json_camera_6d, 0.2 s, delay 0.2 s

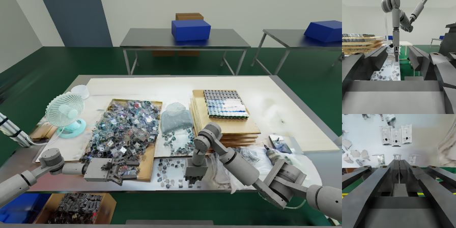R 109 348 769, 0 71 71, 100 0 0, 2. L -157 250 655, 100 3 0, -2 71 -71, 46. Base. Camera 851, 1 -71 -71
{"right": {"position": [0.109, 0.348, 0.769], "rotation": [-0.003, -0.709, 0.705, 1.000, 0.000, 0.003], "gripper": 0.002}, "left": {"position": [-0.157, 0.250, 0.655], "rotation": [0.020, -0.707, -0.707, -0.016, 0.707, -0.707], "gripper": 0.046}, "base": [0.000, 0.000, 0.000]}

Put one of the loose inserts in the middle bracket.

{"right": {"position": [0.109, 0.349, 0.774], "rotation": [-0.004, -0.712, 0.703, 1.000, -0.001, 0.004], "gripper": 0.000}, "left": {"position": [-0.157, 0.250, 0.655], "rotation": [0.020, -0.707, -0.707, -0.016, 0.707, -0.707], "gripper": 0.047}, "base": [0.000, 0.000, 0.000]}
